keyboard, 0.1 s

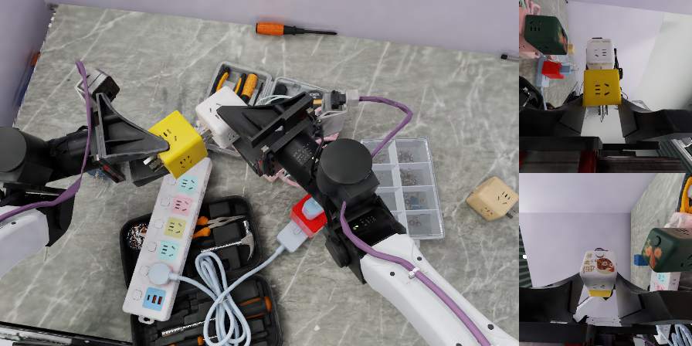R -39 528 245, -65 9 75, 5 100 -8, 58. L -131 527 199, 96 -7 26, -9 -99 7, 60. Camera 787, 0 95 30, 100 0 0

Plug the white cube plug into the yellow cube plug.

R> a2 s1 x14 L> x16
